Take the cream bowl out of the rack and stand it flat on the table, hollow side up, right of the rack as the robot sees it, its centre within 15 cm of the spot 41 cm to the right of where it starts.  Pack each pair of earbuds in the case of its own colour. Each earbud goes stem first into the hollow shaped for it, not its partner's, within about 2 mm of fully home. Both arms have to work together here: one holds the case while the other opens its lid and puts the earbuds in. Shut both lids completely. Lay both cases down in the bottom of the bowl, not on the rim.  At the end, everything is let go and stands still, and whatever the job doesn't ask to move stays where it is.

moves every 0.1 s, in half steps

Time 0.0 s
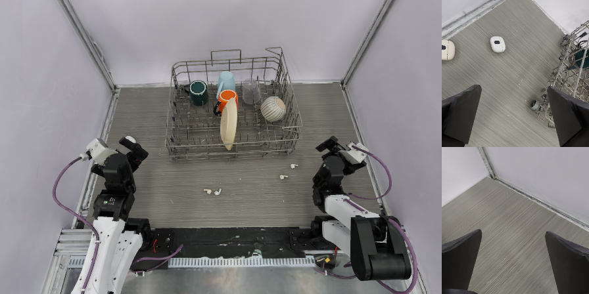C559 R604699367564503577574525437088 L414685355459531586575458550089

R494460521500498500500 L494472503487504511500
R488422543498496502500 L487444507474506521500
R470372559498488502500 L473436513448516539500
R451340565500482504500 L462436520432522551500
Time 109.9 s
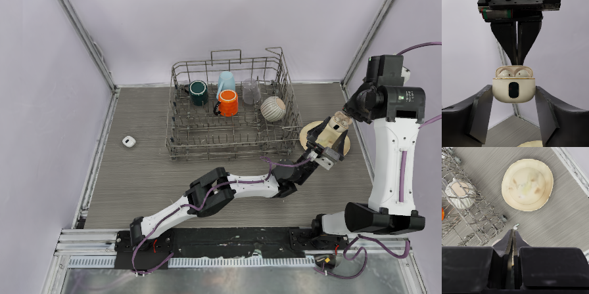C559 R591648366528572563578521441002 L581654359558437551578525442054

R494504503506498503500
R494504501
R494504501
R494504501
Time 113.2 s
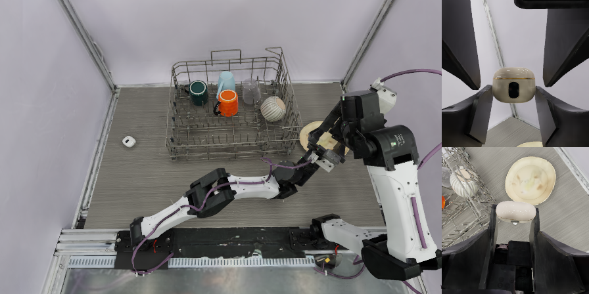C559 R580650352532559574583520448069 L582654357559436550577525441054

R529466529530524485500 L495502508
R527458527525522490500 L495502506
R522464522519518492500 L498502504
R520468520517514494500
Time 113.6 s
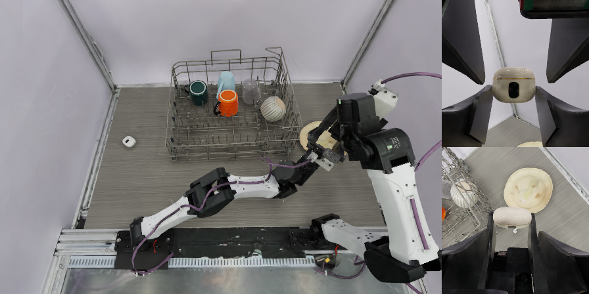C559 R581649354537554575581521445070 L582654358558436550577525442054

R516470520515512493500
R515474516515510493500
R513478511511508495500
R510484505506506497500
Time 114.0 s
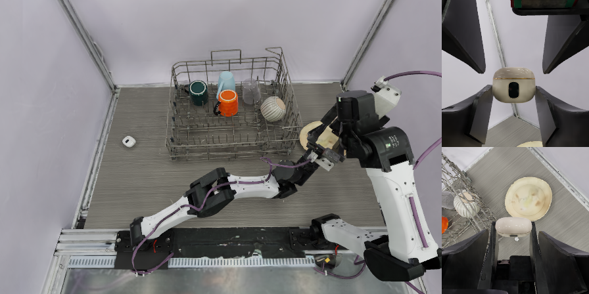C559 R583646356542549576579522443070 L582654358558436551578524442054

R506490501
R502494498
R500496496
R498498496
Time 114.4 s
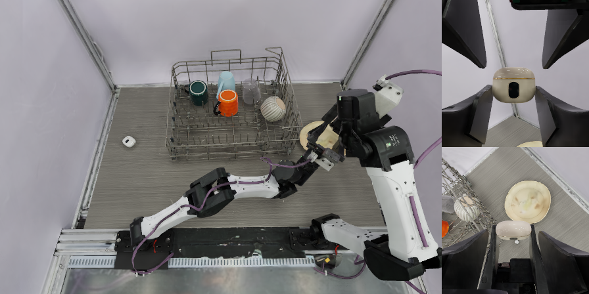C559 R583645356543548576578522442070 L582654358558436551578524442054

R498502496
R498502496
R498504496
R498504496
R498504496
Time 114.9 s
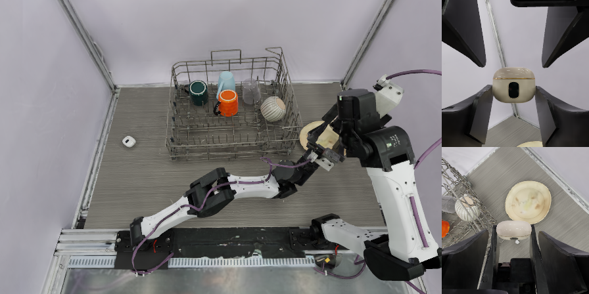C559 R583645356543548577578522442070 L582654358558436551578524442054

R498504498
R500504498
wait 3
R499512506
R501522514500496500500
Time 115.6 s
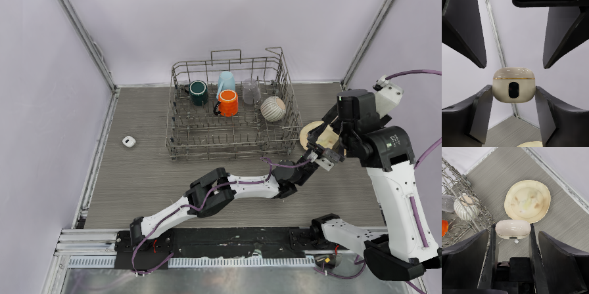C559 R583645356543548576579522442070 L582654358558436551578524442054

R504528521
R507532527
R509522529
R505514529
